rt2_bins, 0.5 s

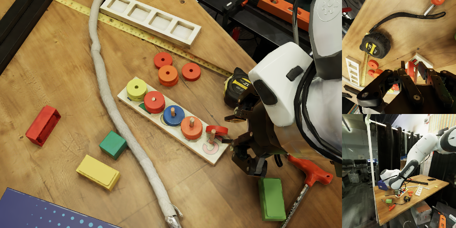R 531 128 48, -5 -45 -89, 79 52 -31, 30. Camera 763 201 546, -34 -30 -89, -66 75 0

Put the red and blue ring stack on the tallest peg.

0 128 127 127 128 127 127 162
